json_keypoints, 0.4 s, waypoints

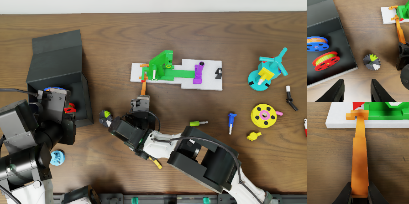R 338 95 18, 85 -3 -53, -4 -100 -1, 15. L 234 277 260, 65 -10 -75, -16 -99 -1, 27. Camera 42 40 915, 33 2 -94, 0 -100 -2
{"right": {"points": [236.8, 98.4, 82.1, 338.9, 112.3, 18.1, 337.5, 77.5, 17.9]}, "left": {"points": [156.3, 289.4, 350.7, 230.4, 254.3, 260.1, 238.0, 300.3, 260.4]}}

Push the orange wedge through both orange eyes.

{"right": {"points": [267.1, 98.6, 82.5, 370.5, 103.7, 21.1, 369.3, 83.7, 20.7]}, "left": {"points": [155.4, 288.9, 352.8, 229.6, 253.8, 262.1, 237.1, 300.2, 262.5]}}
